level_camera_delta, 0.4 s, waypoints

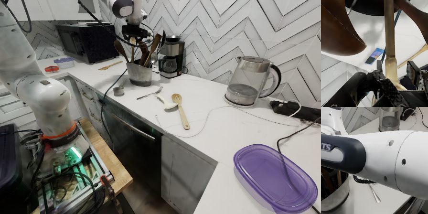R -191 163 979, -22 83 51, -98 -18 -13, 40. Camera 411, 0 58 81, 100 0 0

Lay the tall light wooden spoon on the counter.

R495523513501501497499
